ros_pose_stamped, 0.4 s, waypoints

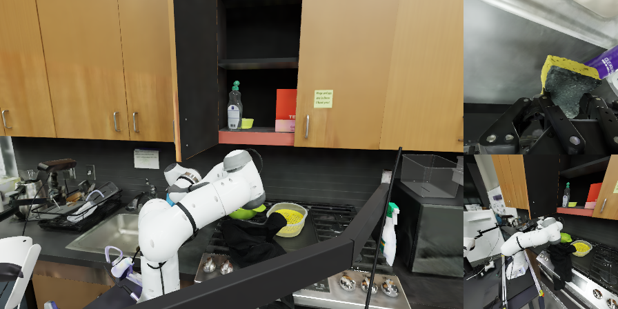R 532 271 226, 41 -9 -91, 74 60 28, 43. Camera -487 -521 861, 85 48 -22, 49 -87 0
pose: {position: {x: 0.5318, y: 0.2713, z: 0.2259}, orientation: {x: 0.441, y: 0.871, z: 0.057, w: 0.209}}
gripper: {position: 0.0426}

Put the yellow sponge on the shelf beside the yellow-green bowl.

pose: {position: {x: 0.4961, y: 0.1918, z: 0.2869}, orientation: {x: 0.280, y: 0.918, z: 0.218, w: 0.174}}
gripper: {position: 0.0032}
